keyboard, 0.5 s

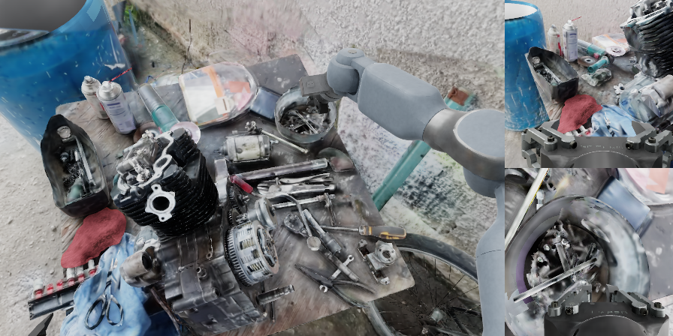R 174 853 694, -13 91 40, -17 -42 89, 20. L -398 666 95, 18 59 79, 98 -2 -20, 103. Camera 901, 0 87 49, 100 0 0

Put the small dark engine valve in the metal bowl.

R> a14 r73 s83 k8 e1 j3
